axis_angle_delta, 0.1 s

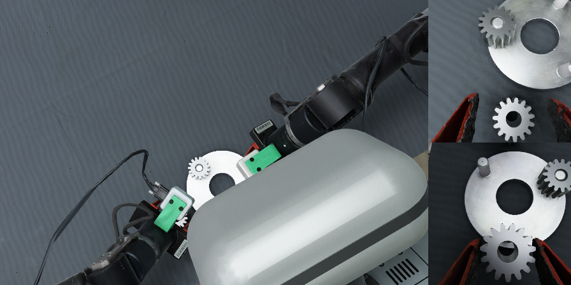R 219 -60 66, -4 56 -83, 100 7 0, 42. L 225 106 54, 23 -53 -82, -92 -39 0, 59. Camera 169 62 1031, 13 -8 -99, -51 -86 0

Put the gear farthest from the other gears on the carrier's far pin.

right position: 0.1 0.3 0.0; rotation: 0.92 0.05 -0.38 0.8; gripper: 2.8
left position: -0.3 0.4 -0.1; rotation: 0.60 0.52 0.60 0.5; gripper: 6.0
